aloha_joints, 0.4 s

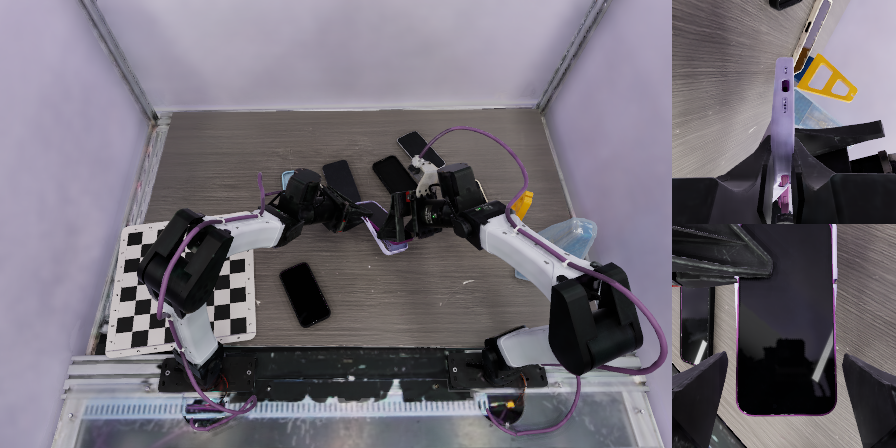R joints 21 79 48 -15 -28 13, 285 -105 119, 40 66 -64, 44 -75 -50, 89. L joints -34 104 54 16 22 -89, 334 -38 103, 42 -74 -52, 45 -33 83, 11. Camera -162 16 953, 48 1 -87, -1 -100 -2
[-0.590, 1.818, 0.951, 0.274, 0.386, -1.549, 0.12, 0.358, 1.373, 0.831, -0.268, -0.496, 0.229, 0.99]

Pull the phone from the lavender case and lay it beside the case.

[-0.590, 1.818, 0.951, 0.274, 0.391, -1.549, 0.00, 0.358, 1.374, 0.831, -0.274, -0.506, 0.226, 1.00]
